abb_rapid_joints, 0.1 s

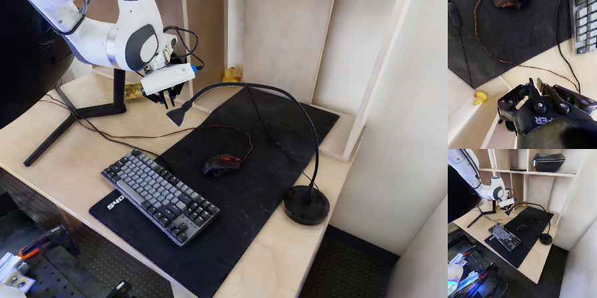R joints -3 24 15 -120 -8 159 -44, 640 138 122, 25 9 -96, -84 52 -17, 17. Camera 88 -464 609, 62 44 -65, 58 -82 0
MoveAbsJ [-3.1,24.0,14.6,-119.6,-7.6,158.6,-44.3], vmax, fine, tool0;
g_MoveTo 17.3;

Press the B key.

MoveAbsJ [0.5,22.0,11.8,-117.1,-7.4,147.3,-34.2], vmax, fine, tool0;
g_MoveTo 0.3;
